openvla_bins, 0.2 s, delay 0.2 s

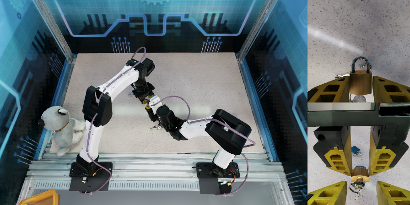R -12 11 967, -47 -53 71, 83 -54 15, 30. L -33 -12 991, 22 59 77, 83 -53 17, 24. Camera 949, -1 -51 -86

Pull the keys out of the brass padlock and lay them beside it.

127 128 129 128 130 129 83 128 128 128 128 128 128 0
